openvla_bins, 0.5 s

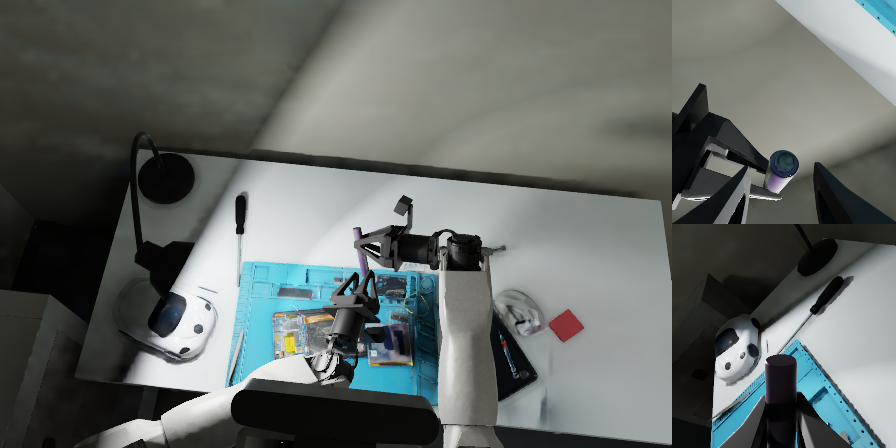R 52 39 1261, -94 -10 32, 33 -33 88, 17. L 56 110 1272, 30 -81 50, -77 11 63, 39. Camera 1326, 2 -42 -91

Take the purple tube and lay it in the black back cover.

130 130 128 128 130 128 29 122 141 118 127 127 129 114
